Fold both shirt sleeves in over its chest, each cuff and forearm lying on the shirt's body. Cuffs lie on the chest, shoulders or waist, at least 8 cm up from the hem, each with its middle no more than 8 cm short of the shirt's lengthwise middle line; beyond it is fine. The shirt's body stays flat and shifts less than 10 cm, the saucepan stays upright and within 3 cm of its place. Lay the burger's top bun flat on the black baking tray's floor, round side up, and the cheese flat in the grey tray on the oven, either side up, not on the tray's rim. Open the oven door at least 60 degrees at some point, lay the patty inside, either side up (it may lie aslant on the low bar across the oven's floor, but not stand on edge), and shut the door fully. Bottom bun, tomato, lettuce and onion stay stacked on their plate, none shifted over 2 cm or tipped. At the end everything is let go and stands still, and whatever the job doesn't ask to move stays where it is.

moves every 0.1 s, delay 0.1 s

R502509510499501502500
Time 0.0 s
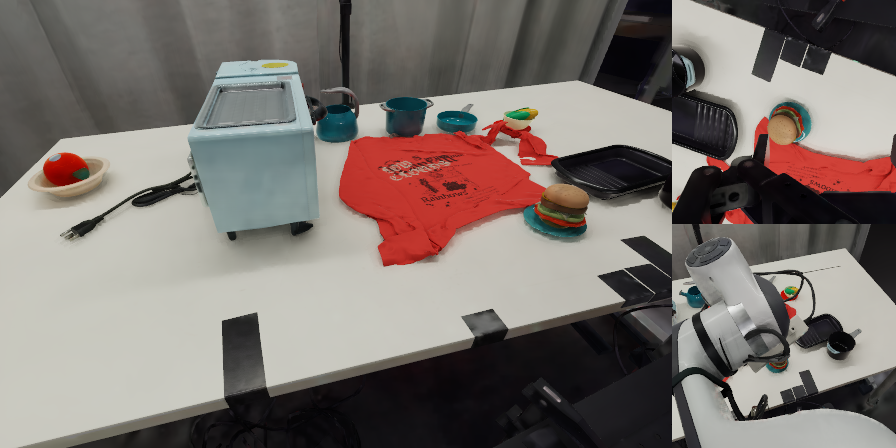C538 R594511328522597512418525449088e617437206

R505518521498502503500
R507527531496503505500
R510533537495504505500
R511534540494504505500
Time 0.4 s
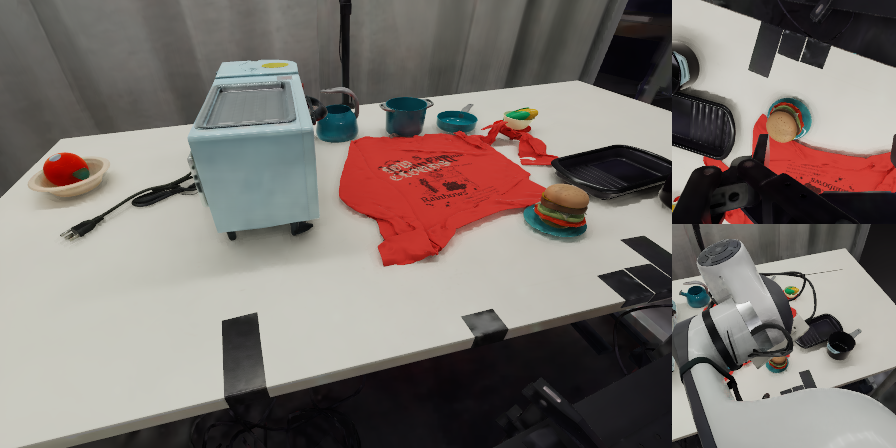C538 R595515332518598511416521451088e616435210

R510526534495503503500
R509523536495502503500
R509523538495502504500
R510525541495502505500
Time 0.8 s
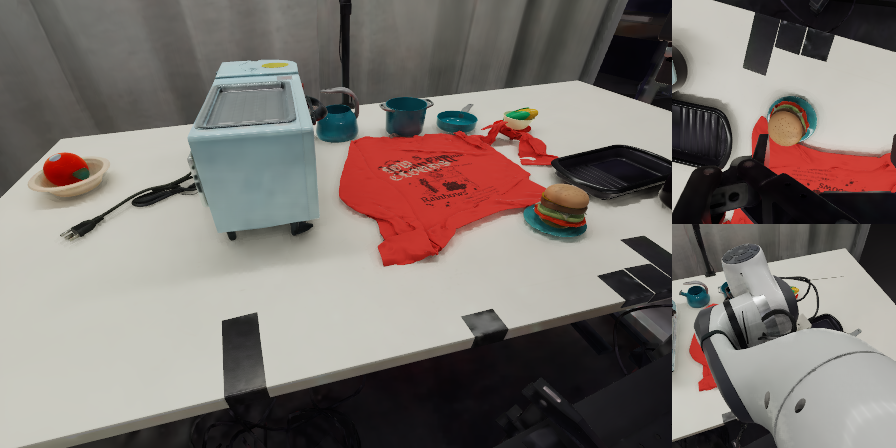C538 R597525341515599506413516454088e613428224

R508521534496502505500
R508524535495502505500
R507526536495502505500
R507529539495503506500
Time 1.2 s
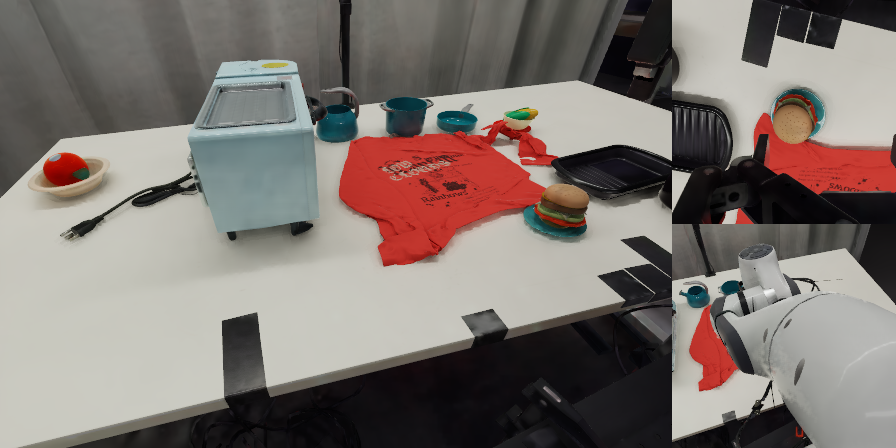C538 R600532350510599502411510456088e611424237

R507524533496502505500
R506529532496502505500
R505533530495502505500
R504537531495502506500
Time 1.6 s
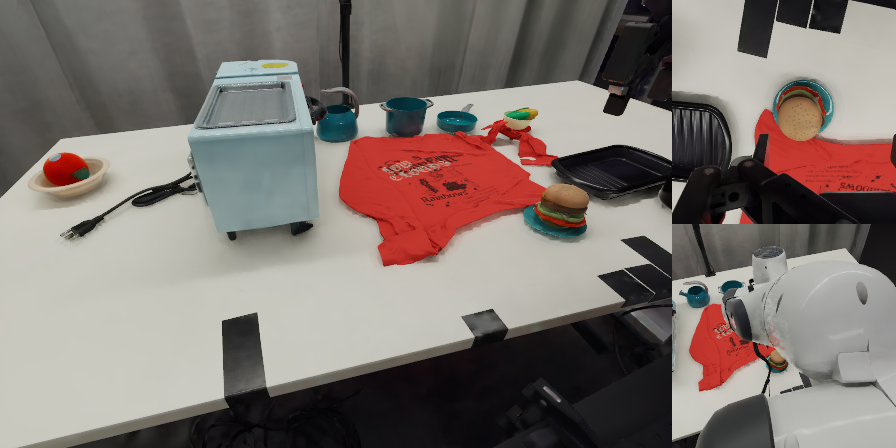C538 R602541357505600498409504460088e608423251

R504531526496502505500
R503534524496502505500
R501535521496502505500
R500534518497501505500
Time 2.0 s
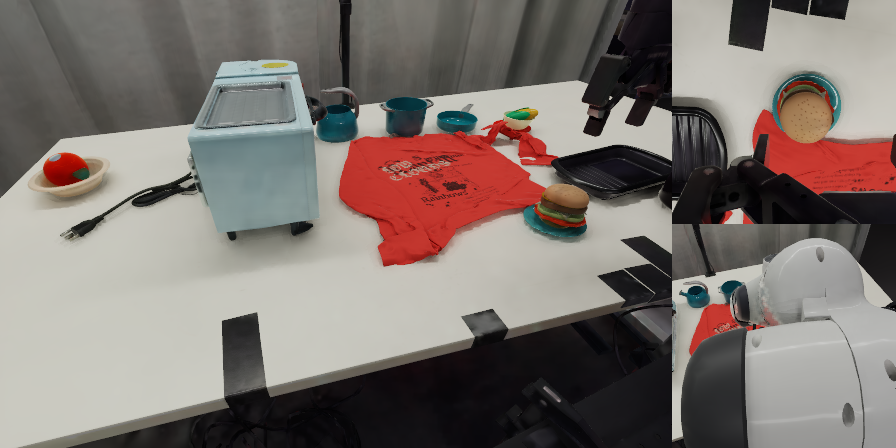C538 R603552363500600494407498463088e605424265

R501532517497501505500
R501524514498500504500
R501519512499500503500
R501515510499500503500
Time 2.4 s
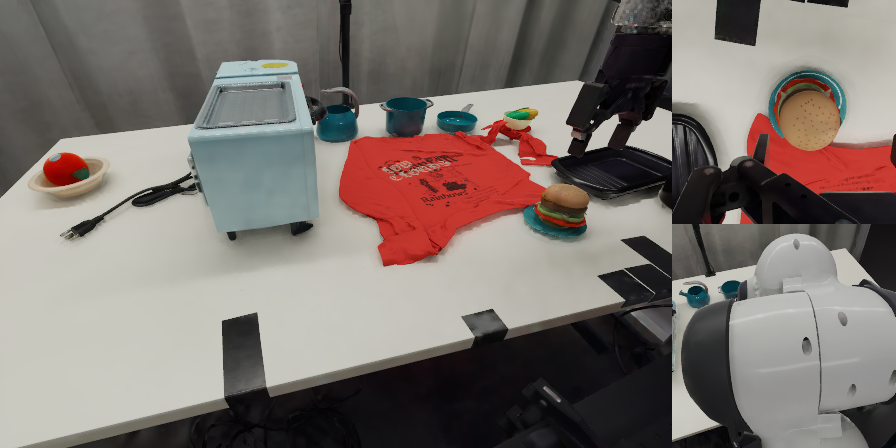C538 R603561365496599491406493466088e602426275

R500512509
R501510508
R501509507500500502500
R501508507
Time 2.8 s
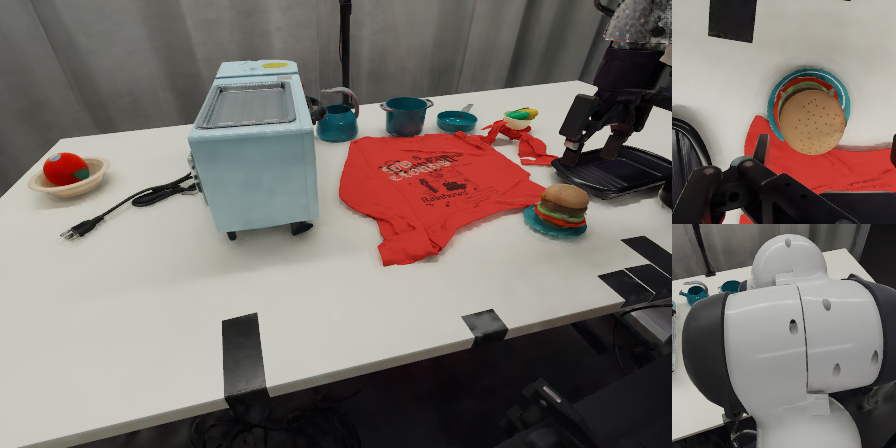C538 R603566366494599489406491467088e601428279

R501508507500500503500
R501508507
R502505507
R502502506
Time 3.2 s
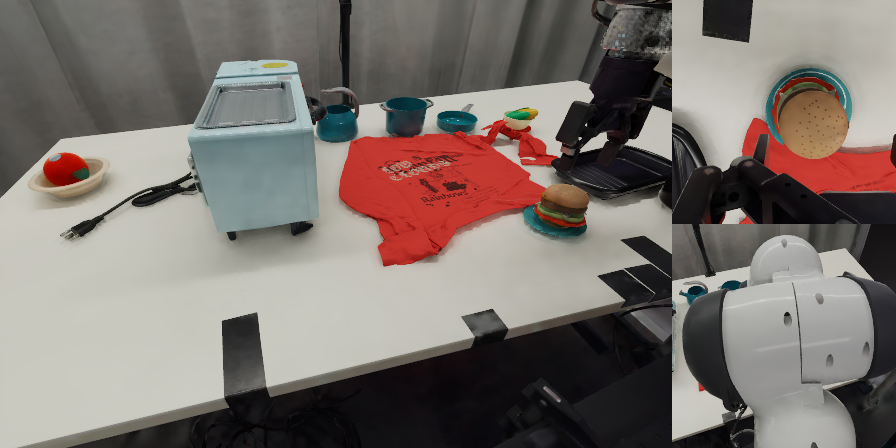C538 R603568366493599489406490468088e600429281

R501500506
R501498506
R501498506
R501498506
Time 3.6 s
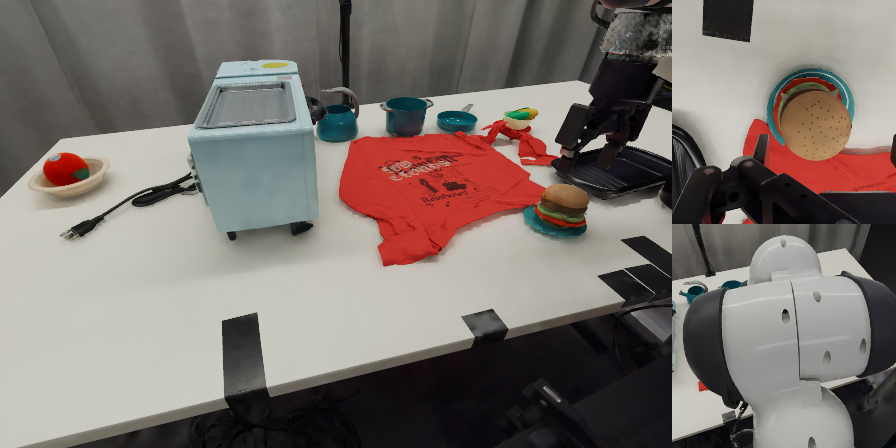C538 R603569367493599489406490468088e600429282

R501499504
R501500503
hold
hold
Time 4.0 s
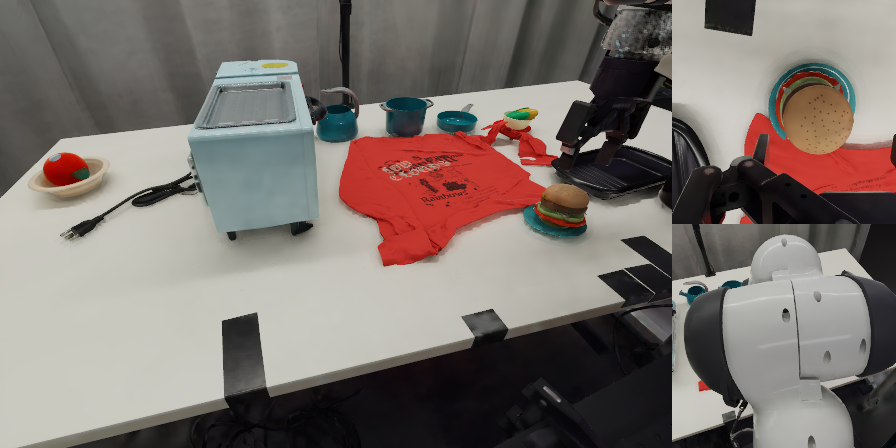C538 R603568368492599489406489467088e600429282

hold
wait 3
R499509498
R498517498
R498521497
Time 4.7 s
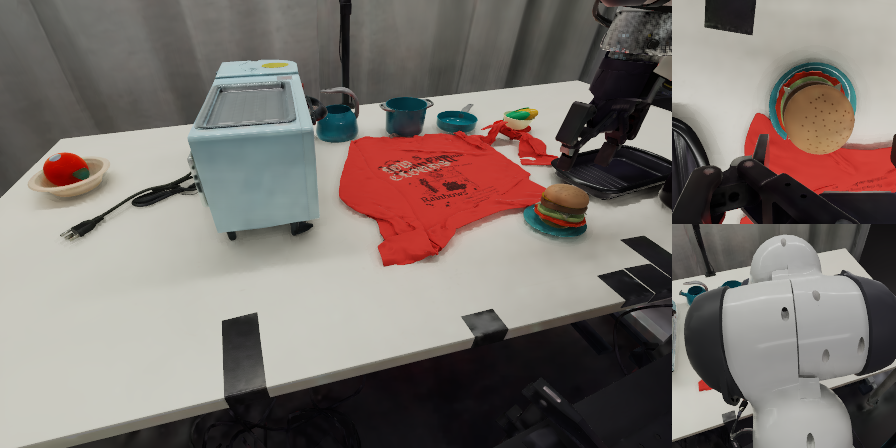C538 R603569368492599489406488467088e600430283

R498523497
R499521496
R499517496
R499512496
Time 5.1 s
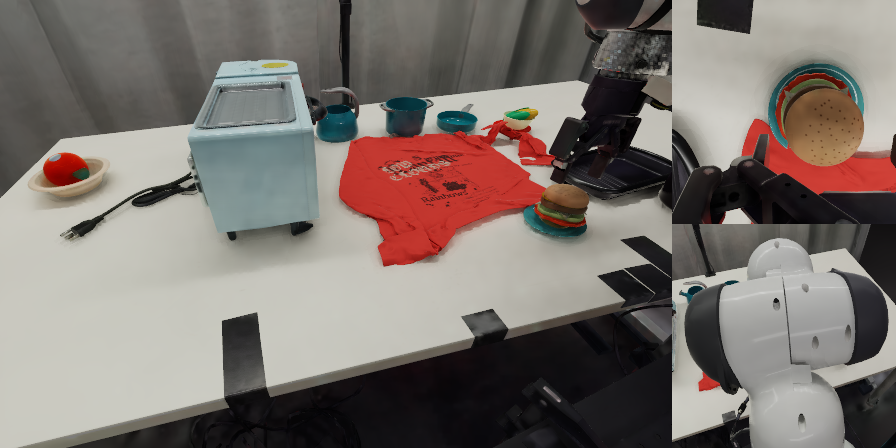C538 R603575368492599489406488467088e599431287

R499509497
R499509497
R499509496
R499510496
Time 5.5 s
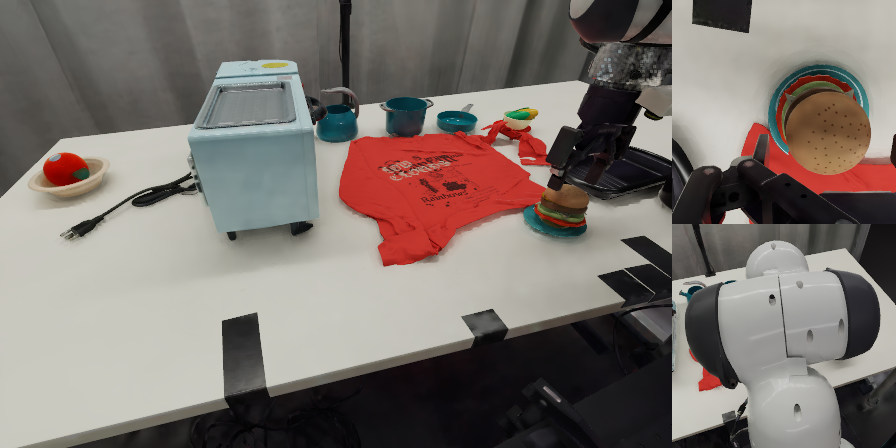C538 R603578368492599489406489467088e598433289

R499508496
R499505496
R499502496500500500463
R499501497500500500463
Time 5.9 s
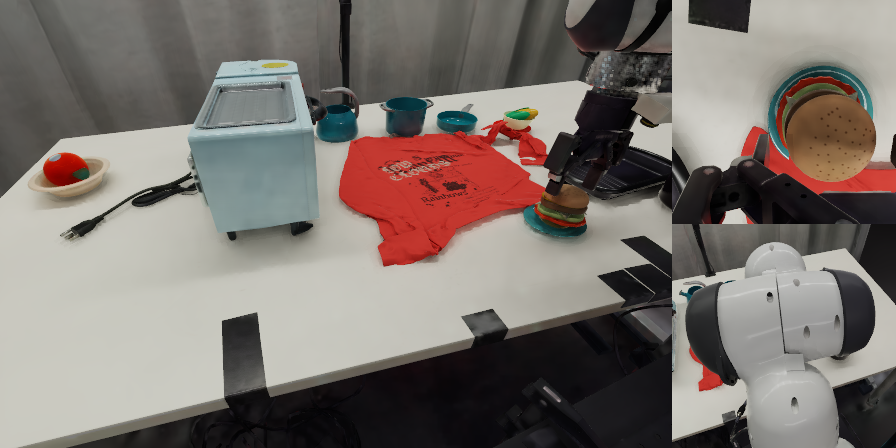C538 R603580367492599489406489467086e598433291

R499500497500500500467
R499500497500500500477
R499500497500500500488
R500500497500500500492
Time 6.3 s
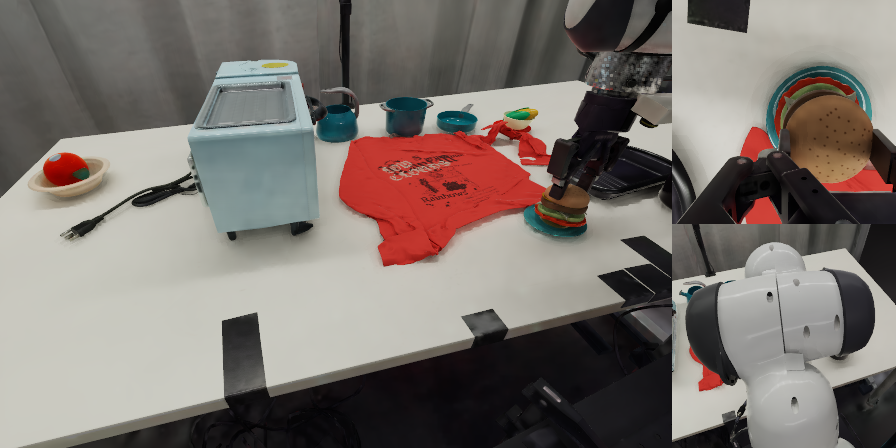C538 R603581367492599489406489467060e598433291

R500500497501500500492
R500500497501500500492
R500500497
R500500497
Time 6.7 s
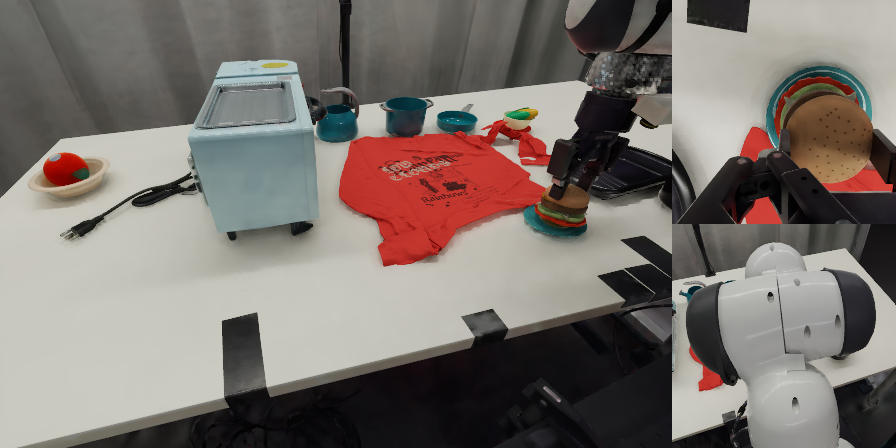C538 R603581367492599489406489467060e598433291

R500500497
R500500497
R500500497
hold
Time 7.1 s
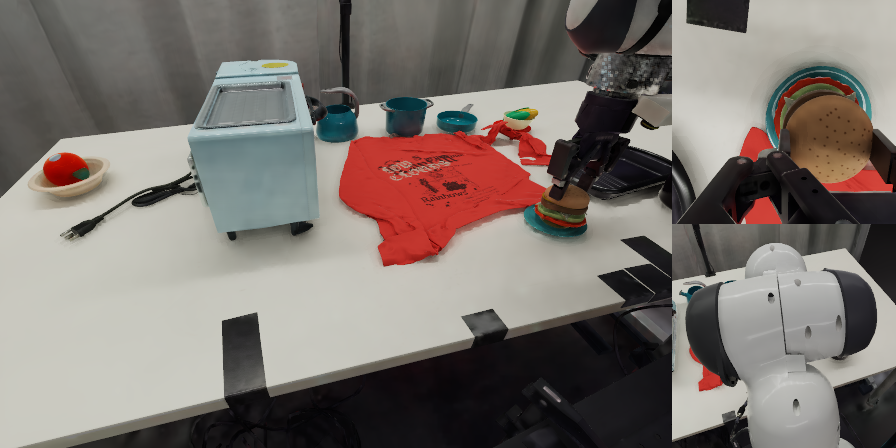C538 R603581367492599490406489467060e598433290

hold
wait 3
R501489501
R501479501
R513474510501500499490
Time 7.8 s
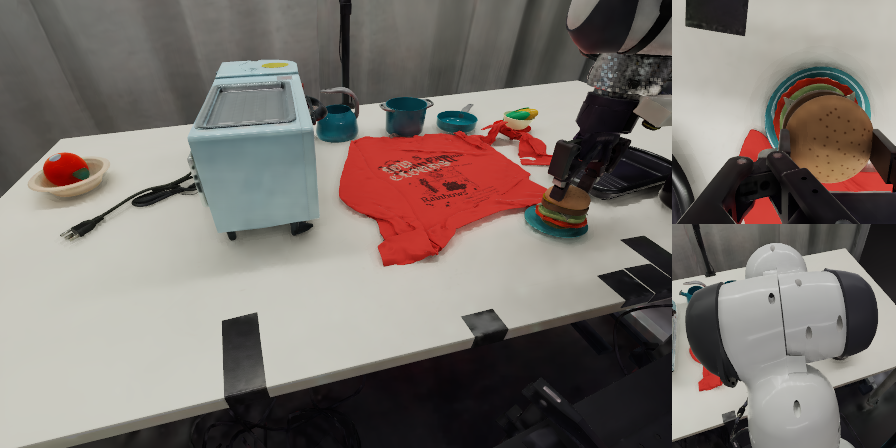C538 R602580367492599490406489467060e598433290

R525471519
R532472523502500498490
R538480529502500497490
R540488532501499497490
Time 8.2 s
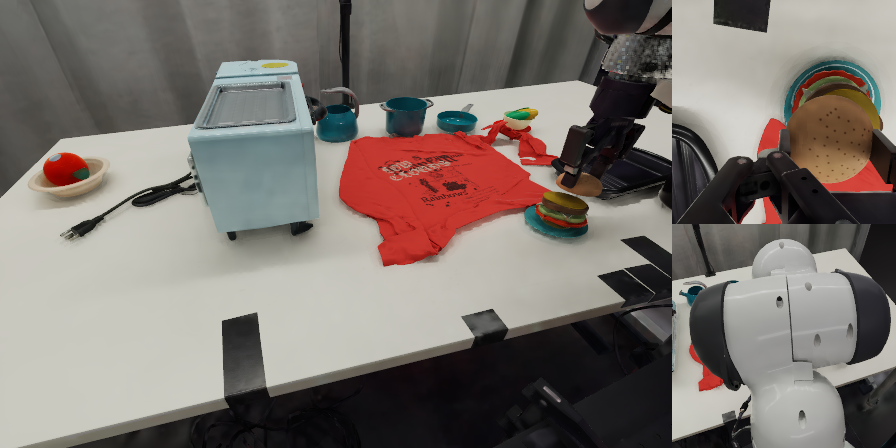C538 R608575370492599492406490467060e600432288

R540495534500499497490
R531499529
R533503531499499497490
R534505534500498497490
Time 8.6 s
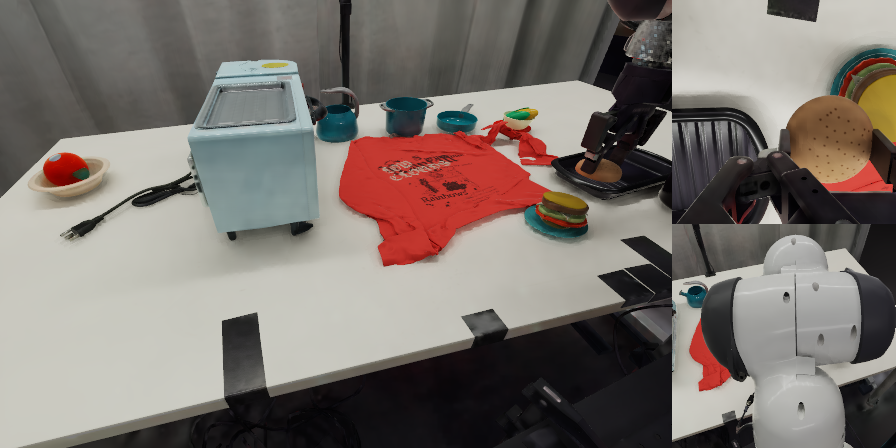C538 R619573376493600494406492468060e602433290

R539505538500498497490
R531504532
R532504533
R533504535500499498490
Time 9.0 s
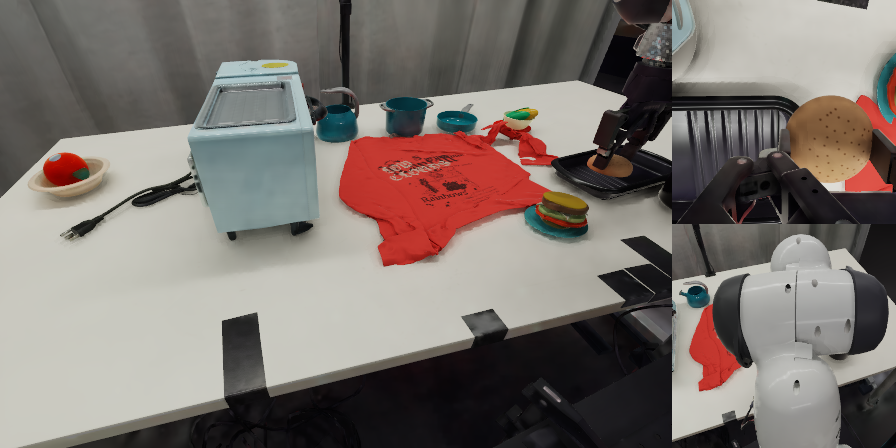C538 R628574382495600496406494467060e604436296

R537504539
R530504533
R531505534500500499490
R532505536
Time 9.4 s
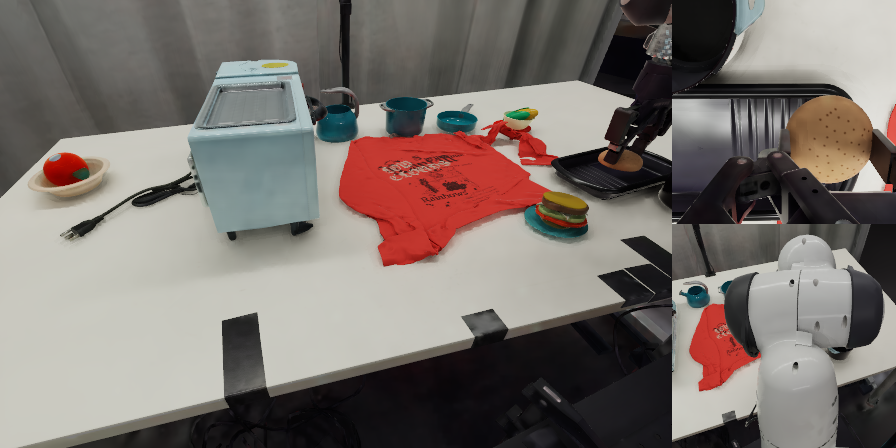C538 R638575388497600497406496467059e606440301

R536505539501499499490
R529504533
R529505534
R527505533500499499490
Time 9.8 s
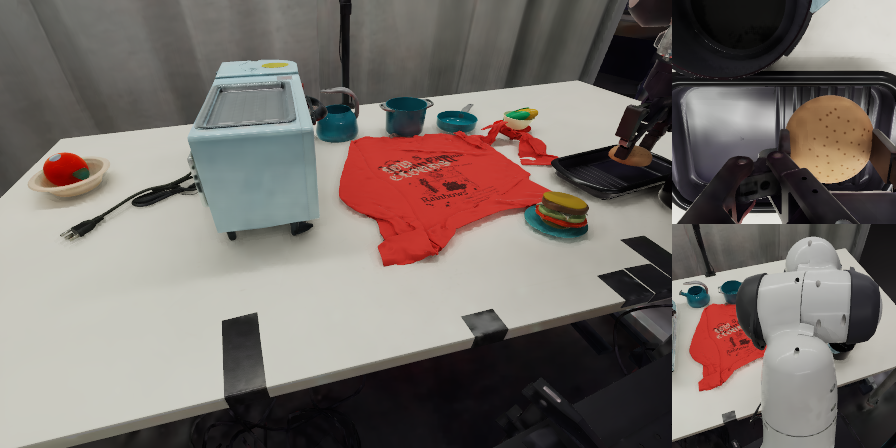C538 R648576395498600498406498467059e609445306

R526504534
R524504532
R519503528
R515503525
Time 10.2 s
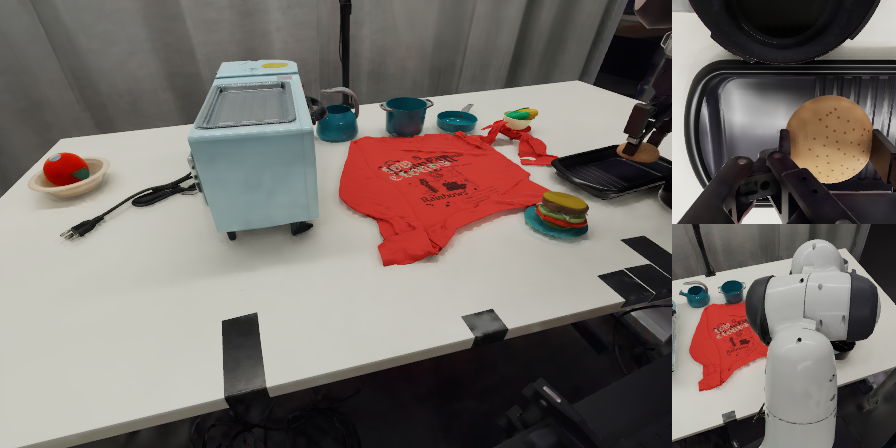C538 R656577400499600499406499467059e612449310

R512503523500499500490
R509502521
R508502520
R507501518
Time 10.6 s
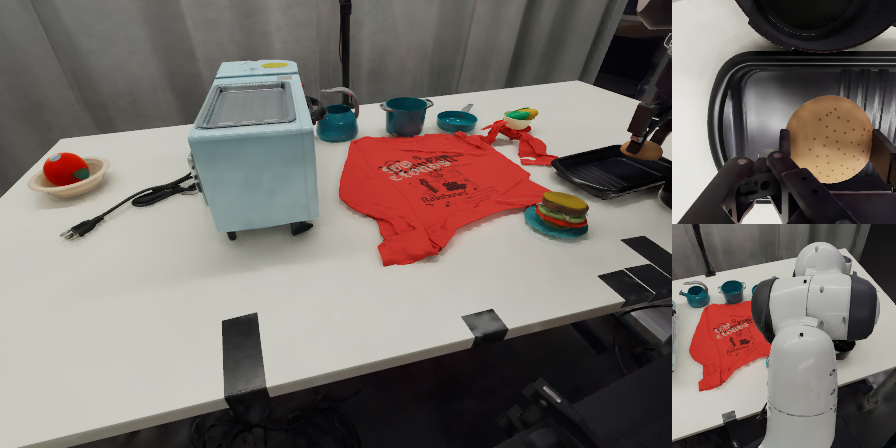C538 R660578404500600499406500467059e614452313

R507501518
R507501517
R505501516500499500490
R503501514
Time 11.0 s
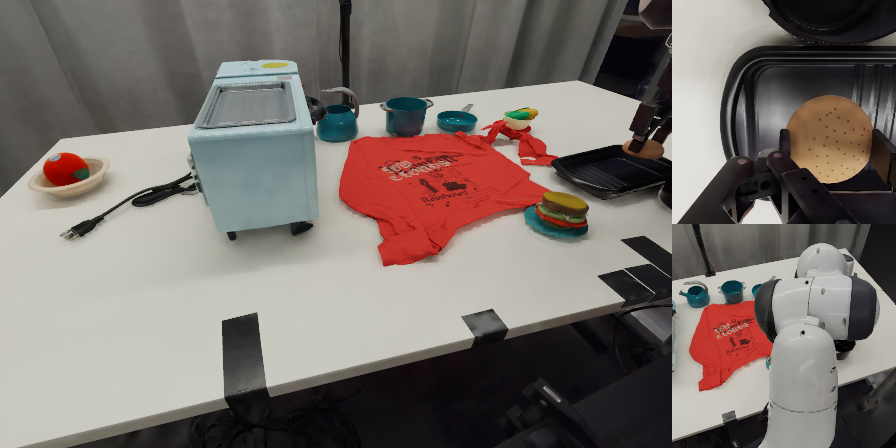C538 R663578406500600499406500467059e615454314

R500500513
R499500512
R499499511
R500500510
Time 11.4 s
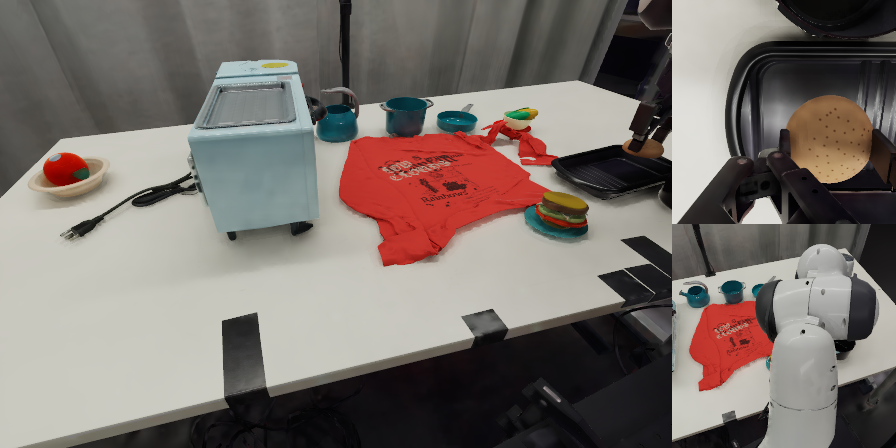C538 R663578407500600500406500466059e615455315

R500500507
R501500504
hold
hold
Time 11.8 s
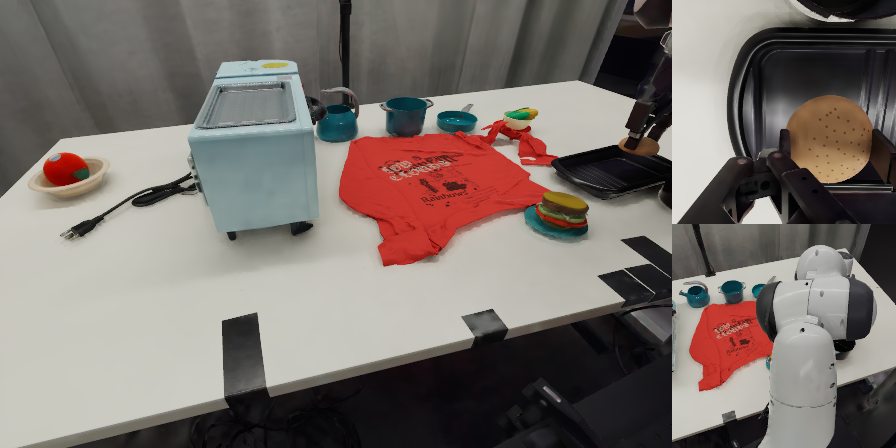C538 R663578409500600499406500466059e615457316

hold
R500499498
R499499498
R499499498
R499499498
R499499498
R499499498
R499499498
R499499498
R499499498
R499499498
R499499498
R499499498
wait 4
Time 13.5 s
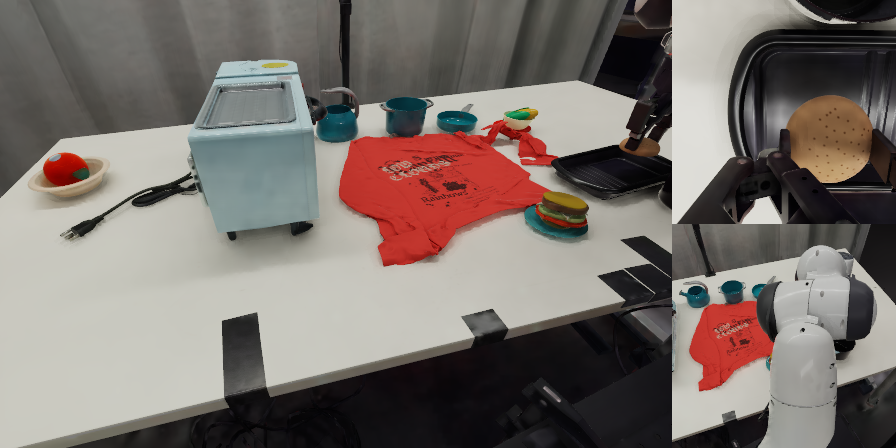C538 R664579409500600499406499466059e616457316

hold
hold
hold
hold
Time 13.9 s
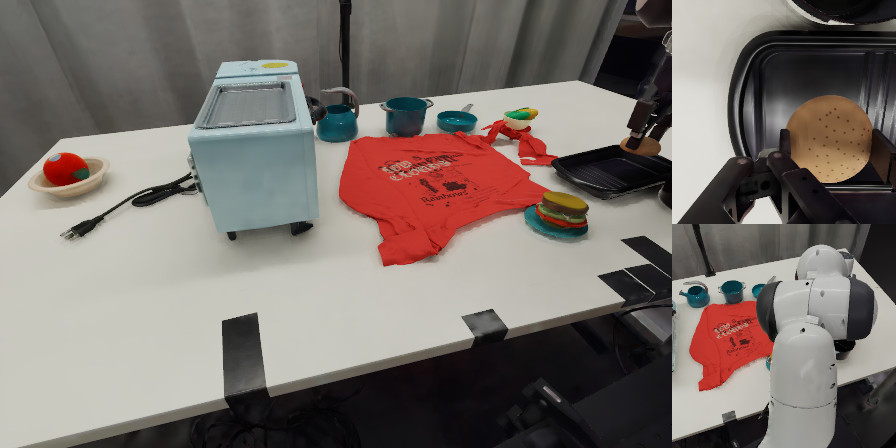C538 R663578409499600499406499466059e615456316

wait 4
R502510501
R504519501501501500490
R504518501
R504523503
R504525504
R504524505500501500490
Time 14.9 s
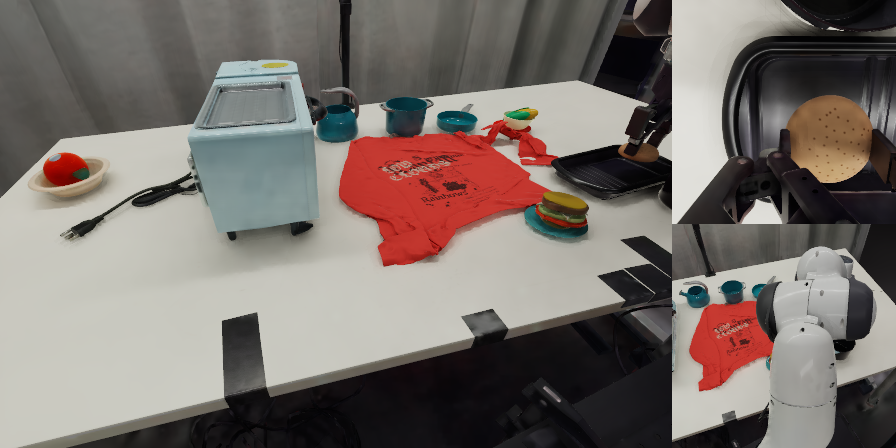C538 R663582408500600499406499467059e615457316

R504524506
R504521507
R504519508
R504515509
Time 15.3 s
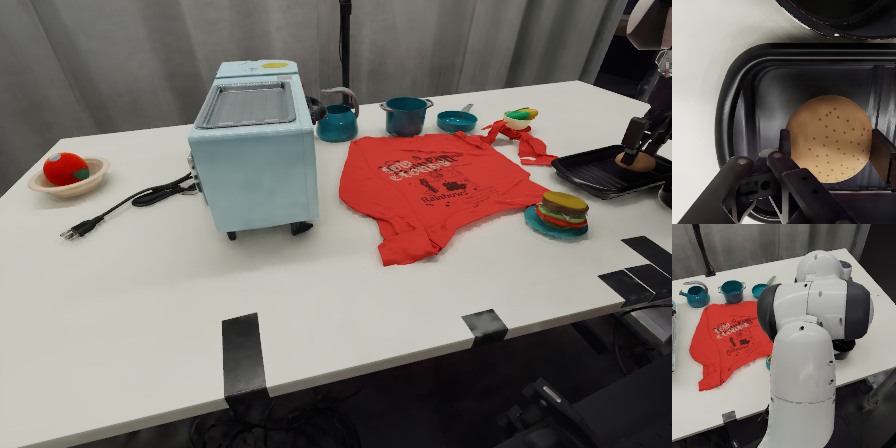C538 R664587407500600498406499467059e616459318

R504514510
R504515510
R504516510
R504514510
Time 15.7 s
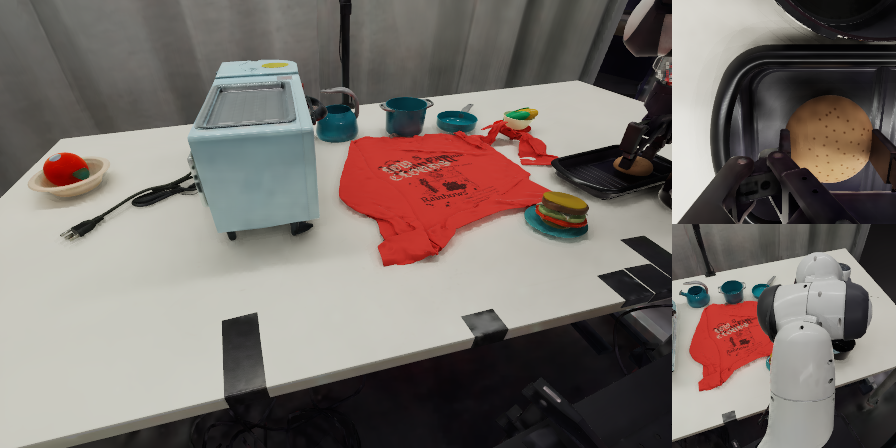C538 R663589406500600498406499467059e616460318

R504512510
R504509511502501500518
R504508511502501500518
R504507509501500500518
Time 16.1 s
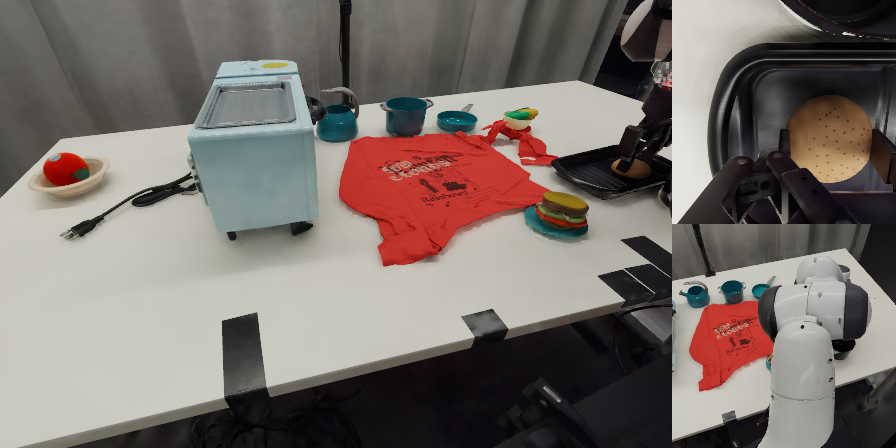C538 R664591407500600499406500467064e616462319

R503505506500500501508
R502503504
hold
hold
